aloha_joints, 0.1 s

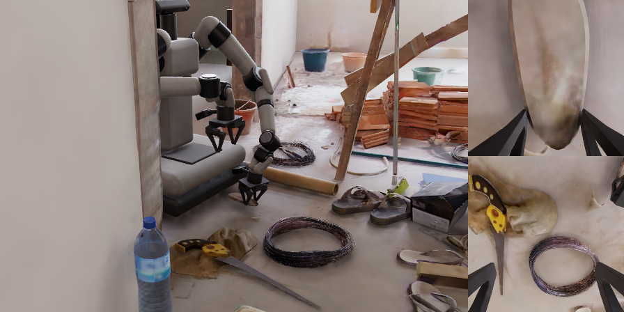R joints -34 66 -31 -125 -20 -53 -91, 356 -175 332, -1 1 -100, 0 100 1, 89. L joints -44 15 -82 -62 -68 -47 -41, 319 48 35, -17 3 -98, 28 96 -2, 48. Camera 1239 -1474 866, -52 79 -34, 84 55 0
[-0.759, 0.265, -1.439, -1.084, -1.183, -0.824, -0.718, 0.54, -0.599, 1.155, -0.547, -2.179, -0.357, -0.917, -1.587, 0.99]

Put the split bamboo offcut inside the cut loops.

[-0.821, 0.398, -1.441, -1.172, -1.015, -0.816, -0.749, 0.06, -0.605, 1.151, -0.550, -2.181, -0.351, -0.911, -1.593, 0.99]
